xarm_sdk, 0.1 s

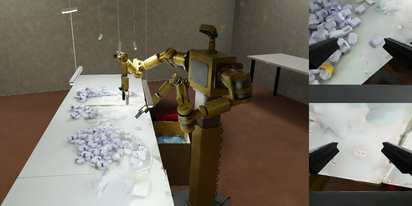R 427 -468 73, 0 -2 -100, 2 -100 2, 91. L 440 -24 140, 41 -51 -76, -78 -63 1, 91. Camera 939 1613 851, -32 -88 -34, -94 34 0
right.set_servo_cartesian([426.8, -467.9, 72.5, 178.7, -0.1, 1.0])
right.set_gripper_position(850)
left.set_servo_cartesian([440.3, -24.0, 140.2, 179.4, -40.8, -50.7])
left.set_gripper_position(850)

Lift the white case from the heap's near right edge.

right.set_servo_cartesian([424.7, -469.9, 71.5, 178.7, -0.1, 1.0])
left.set_servo_cartesian([461.2, -40.5, 112.7, 179.3, -39.5, -53.1])
